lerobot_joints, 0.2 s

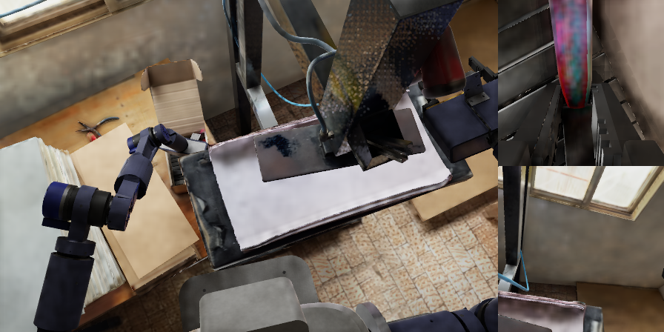R joints -2 38 92 -144 74 126 31, 414 -411 676, 93 1 -36, 13 -94 31, 82. L joints -24 113 99 -57 -40 -40 -145, 608 62 49, 10 -25 -96, -45 -87 18, 12. Camera 122 -1 1273, 32 -7 -94, -21 -98 0
{"right_j1.pos": -1.8, "right_j2.pos": 38.4, "right_j3.pos": 92.3, "right_j4.pos": -144.0, "right_j5.pos": 73.8, "right_j6.pos": 126.3, "right_j7.pos": 31.5, "right_grip.pos": 100, "left_j1.pos": -24.2, "left_j2.pos": 113.1, "left_j3.pos": 98.7, "left_j4.pos": -57.4, "left_j5.pos": -40.2, "left_j6.pos": -40.2, "left_j7.pos": -145.1, "left_grip.pos": 15}

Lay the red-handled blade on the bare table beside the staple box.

{"right_j1.pos": -1.8, "right_j2.pos": 38.4, "right_j3.pos": 92.3, "right_j4.pos": -144.0, "right_j5.pos": 73.8, "right_j6.pos": 126.3, "right_j7.pos": 31.5, "right_grip.pos": 100, "left_j1.pos": -25.2, "left_j2.pos": 111.9, "left_j3.pos": 97.5, "left_j4.pos": -58.5, "left_j5.pos": -40.2, "left_j6.pos": -40.9, "left_j7.pos": -142.5, "left_grip.pos": 0}
